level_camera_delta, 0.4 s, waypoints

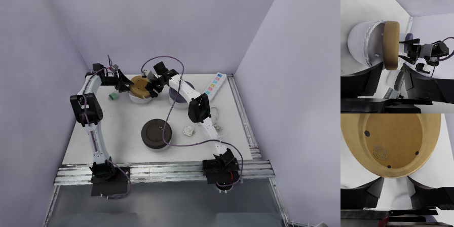R -102 774 628, -63 75 22, 33 0 94, 70. L -251 720 633, 84 40 37, 43 -90 -1, 63. Camera 857, 1 86 51, 100 -2 0

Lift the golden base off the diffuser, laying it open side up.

R495504499499500500499 L507502511503497504497
